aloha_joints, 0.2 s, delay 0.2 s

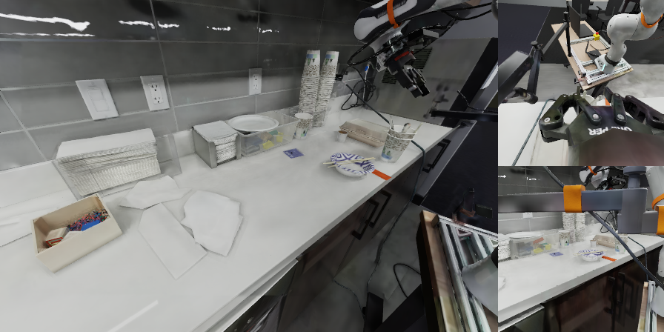R joints -25 25 -28 -79 -12 58 -34, 255 -394 269, -68 35 -64, 42 91 4, 60. Camera 388 502 402, 46 -71 -54, -84 -55 1
[-0.437, 0.429, -0.486, -1.382, -0.210, 1.007, -0.593, 0.68]

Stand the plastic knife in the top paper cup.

[-0.439, 0.452, -0.490, -1.345, -0.216, 0.989, -0.608, 0.68]
